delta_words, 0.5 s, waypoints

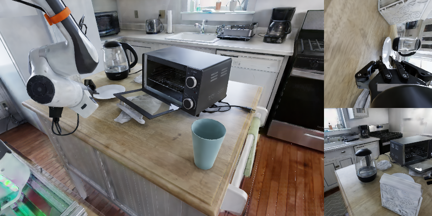R -309 353 670, -1 53 85, 3 -85 53, 30. Camera 415, -2 53 85, 100 4 0

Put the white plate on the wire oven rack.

R right 8 up 3 away 9 tipaway 2 ccw 1 tipright 2 close 1
